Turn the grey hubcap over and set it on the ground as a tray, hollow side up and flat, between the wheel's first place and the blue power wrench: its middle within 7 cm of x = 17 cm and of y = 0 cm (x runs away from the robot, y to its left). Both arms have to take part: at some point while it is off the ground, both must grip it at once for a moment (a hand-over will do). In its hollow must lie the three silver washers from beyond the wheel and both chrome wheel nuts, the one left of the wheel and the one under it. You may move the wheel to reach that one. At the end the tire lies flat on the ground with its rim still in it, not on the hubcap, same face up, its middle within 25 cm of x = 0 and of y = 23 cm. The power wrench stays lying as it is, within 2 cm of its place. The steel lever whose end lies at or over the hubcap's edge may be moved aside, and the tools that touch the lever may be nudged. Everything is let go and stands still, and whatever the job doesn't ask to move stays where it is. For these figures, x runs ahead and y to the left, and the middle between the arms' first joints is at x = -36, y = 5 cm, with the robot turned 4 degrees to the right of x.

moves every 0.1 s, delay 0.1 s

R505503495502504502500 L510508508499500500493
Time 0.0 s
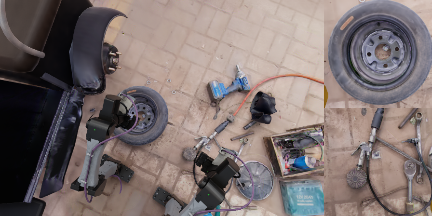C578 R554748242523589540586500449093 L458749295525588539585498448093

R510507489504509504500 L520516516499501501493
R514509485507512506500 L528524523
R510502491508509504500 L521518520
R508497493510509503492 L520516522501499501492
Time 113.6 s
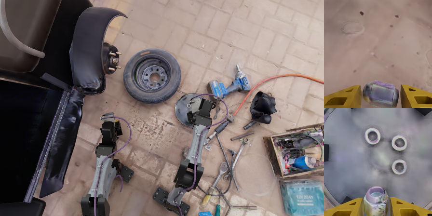C578 R540806303493594533598501518019 L428807293487574566598501518030

R518503511506511501490 L535486499492508503490
R516504510505509501490 L525485501495505503490
R513511508504508501490 L522486500495504504490
R510515508503506500490 L525487498494505504490
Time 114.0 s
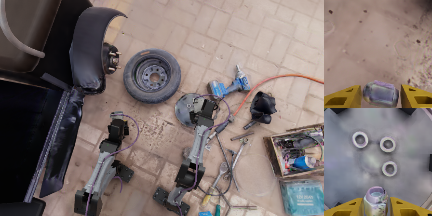C578 R544808304494593535599502512019 L440805293495579562600501507030

R508519508503505500490 L535483501494509504490
R508515508504505500490 L525484501496506503490
R508515509504504500490 L524485501495505503490
R508515510505504499490 L526486500494506504490
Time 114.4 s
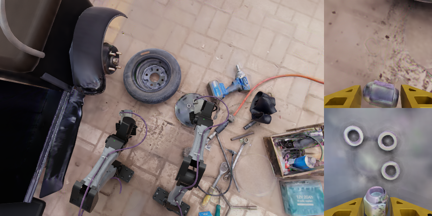C578 R544815304493594534599503510019 L452803293502582557600501495031

R508518511505504499490 L536485501493510504490
R508515509504504499490 L527486500496507503490
R508507509504503499490 L526487500496507503490
R508498509504503499490 L530489499494508503490
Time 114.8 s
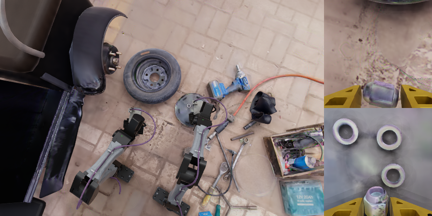C578 R544821304493594535599504509019 L463801294506585551599502485031

R508495509504503499490 L539488501493511503490
R508495508504503499490 L531488500495509502490
R507495508504503499522 L530489500495508501490
R507495507503503499522 L532491499494509502490
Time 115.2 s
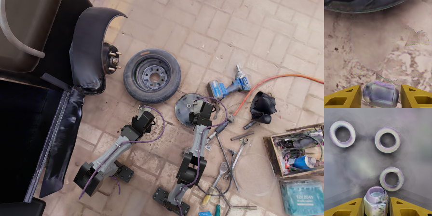C578 R544821305494593536600503509020 L474799296510588547597502475031

R505496505502502499518 L541491501493510502490
R504497502 L532492499495508502490
R504485497 L531492500495508502490
R504472493 L532494500495508502490
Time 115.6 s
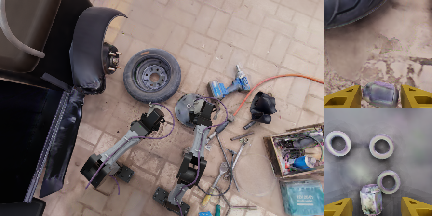C578 R545821306494592538600503508039 L486798297514590542594501466031

R504460489 L540494503495509503490
R503458488 L531494500495508502490
R501452483501502499500 L530495500496507503490
R498452478501502499500 L531495501496507504490
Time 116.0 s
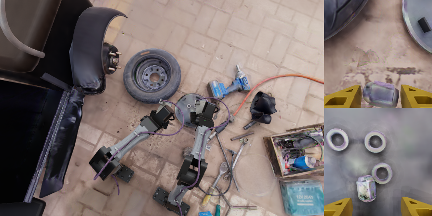C578 R547817304495593538600503506039 L498798300517591538592500460031

R496452472500503499500 L540496504496509504490
R495463473 L531497501496508504490
R493474464497505500500 L528498501496507504490
R492483457496507501500 L529498501496508505490
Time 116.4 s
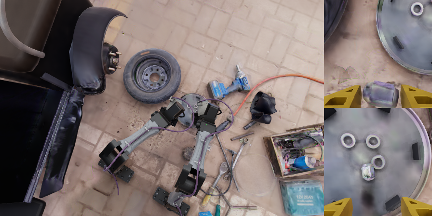C578 R547804301497591542600502503039 L510798303519592535589499455031

R491485450495509501500 L538499503496509505490
R495482461497508500500 L530499500497508505490
R496479460498510499500 L527502498496508505490
R495482455498511499500 L527503499496508506490
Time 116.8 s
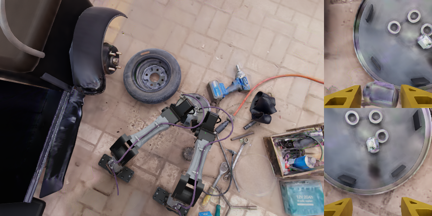C578 R545801290498591540600504495039 L522799306521592533587498450031

R493483448497512499500 L534504502496509506490
R494481447498513499500 L528510499496509506490
R495481448498513499500 L519515495496508506490
R494484446497513499500 L511518493496507507490
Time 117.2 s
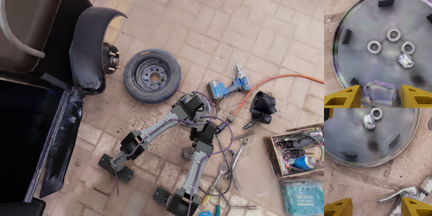C578 R544796278503591541599505484039 L533801310522593531584498446031

R494486445496514500500 L507520494497505506490
R493488444496514500500 L505522494498505504490
R493489444495514500500 L503523493498505503490
R494493457495509500500 L502532494499504503490
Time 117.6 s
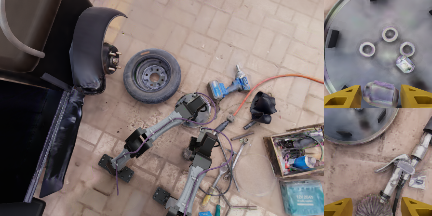C578 R543791265508591541595505471039 L535807310520594528583499444031

R495498471495505500500 L501542494499504503490
R495503481495502500500 L501536494499504504490
R495505484494501500500 L501523494499504503490
R495504485495501500500 L504508496500503502514
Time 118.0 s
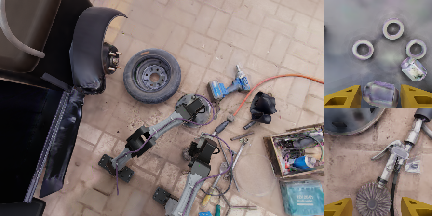C578 R543789259510591541594505465039 L535816309519594527583499444031

R496503486495501499500 L503503495500503501510
R496502488496500499500 L501503494500503502508
R497499492 L500504494500503503500
R498499496 L499504494499503503500
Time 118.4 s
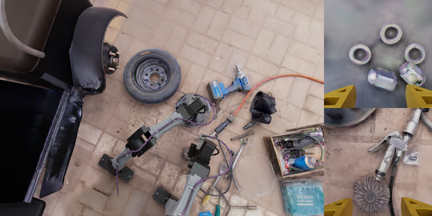C578 R542790256511592537593504464039 L536817309520594528582499443040

L498504496499502503500
L494489494
L491475492
L490463490
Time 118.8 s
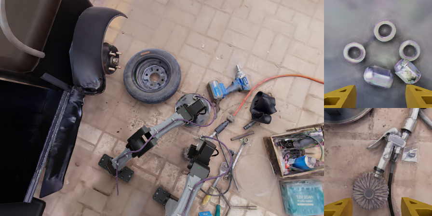C578 R542790255511593536593503463039 L536817308520594527581500441040

L491448490502502498500
L493432492506504494500
L495428494507504492500
L493434493508506491500
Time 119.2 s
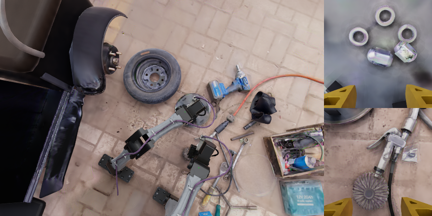C578 R542790255511593536593503463039 L534809305519595526579501439040

L490447491508508492500
L488456491509510493500
L494457494510511490500
L500455498511511488500
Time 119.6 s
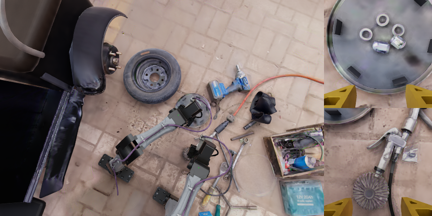C578 R542790255511593536593503464039 L531797302526592530574501433040

L503461501509508489500
L504464503508506489500
L502468503507505490500
L500470502507505490500
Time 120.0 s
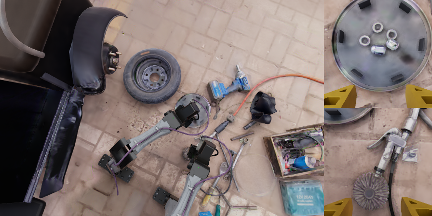C578 R542790255511593536593503464039 L531791301534588533568501427040

L500468502507505490500
L501466502507504490500
L502466503507504490500
L501467503507503490500
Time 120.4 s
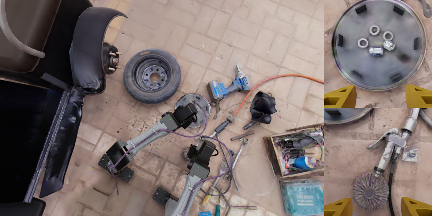C578 R542790255511593536593503464039 L530788300538586534564501423040

L500470503506503491500
L500473504505501491500
L500475504504501492500
L500478504504500493500
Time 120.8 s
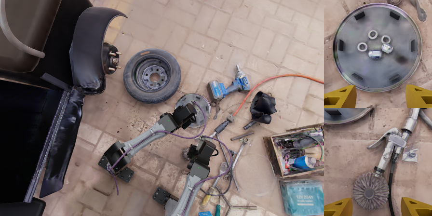C578 R542790255511593536593503464039 L531786300542584534562501421040

L499478505504499493500
L499478505504499493500
L499479505503499494500
L500485505502499495500
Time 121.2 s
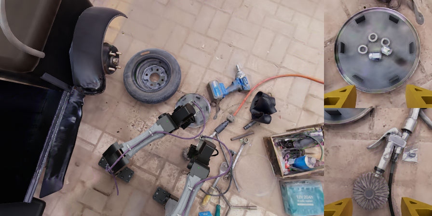C578 R542790255511593536593503464039 L531781300545581537562501421040

L501495502
L501500501
hold
L500502499
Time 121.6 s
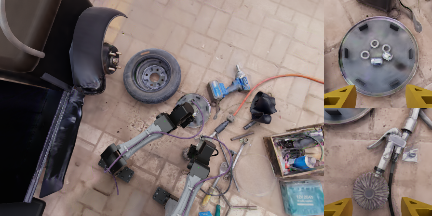C578 R542790255511593536593503464039 L531779301547580537562500422040

L500502500
L500502500
L500502500
L500502500
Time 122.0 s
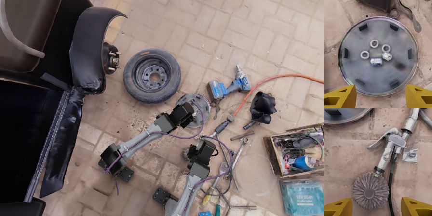C578 R542790255511593536593503464039 L531779301547580537562500422040

hold
hold
hold
hold
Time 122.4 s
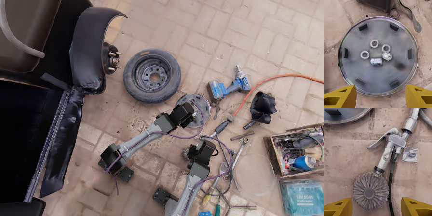C578 R542790255511593536593503464039 L531779301547580537562500422040

hold
hold
hold
hold
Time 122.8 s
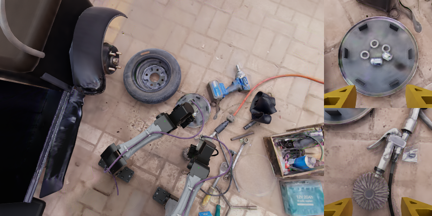C578 R542790255511593536593503464039 L531779301547580537562500422040

done
